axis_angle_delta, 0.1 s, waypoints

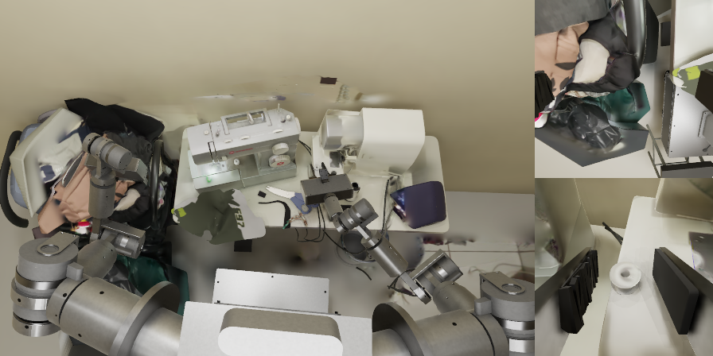R 545 -128 142, 84 22 -50, 25 -97 0, 37. L 414 518 206, 1 -2 -100, -5 -100 2, 96. Camera 3 23 1458, 34 2 -94, 8 -100 1

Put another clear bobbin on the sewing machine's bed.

right position: 0.1 0.0 -0.3; rotation: -0.06 0.75 0.66 0.5; gripper: 1.4
